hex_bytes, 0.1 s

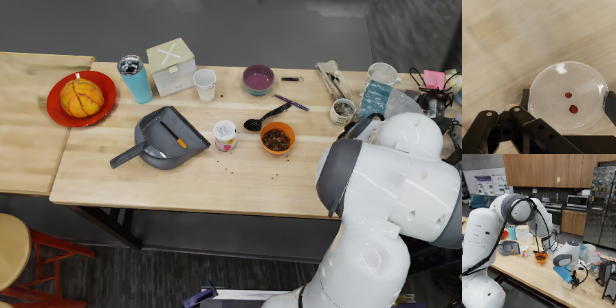R 433 1022 410, 0 100 1, -86 0 51, 78. Camera 1027, -1 90 45, 100 1 0

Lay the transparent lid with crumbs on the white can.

8057FB8037F98098004C1
